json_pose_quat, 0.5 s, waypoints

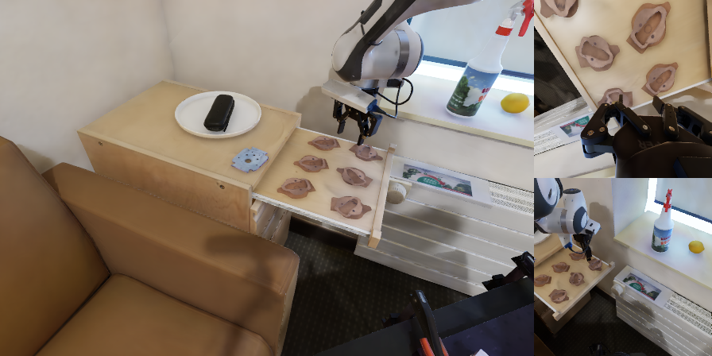R 678 -5 3, 0 -1 -100, 90 44 0, 70. Camera 45 432 492, 70 -21 -68, -24 -97 5
{"arm": {"position": [0.678, -0.005, 0.003], "rotation": [0.003, 0.531, 0.847, -0.001], "gripper": 0.070}}

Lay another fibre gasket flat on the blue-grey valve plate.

{"arm": {"position": [0.649, -0.051, -0.009], "rotation": [-0.001, 0.347, 0.938, 0.007], "gripper": 0.071}}
